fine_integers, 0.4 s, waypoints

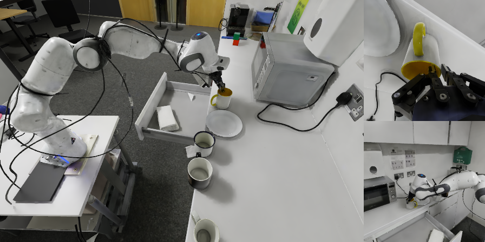R 823 286 84, 46 9 -88, -29 96 -5, 19. Camera 601 -458 629, -1 68 -74, 100 1 0
82333,28553,8405,-4048,26250,298,1906

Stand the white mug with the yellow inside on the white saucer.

82155,28602,8224,-3979,26063,454,57
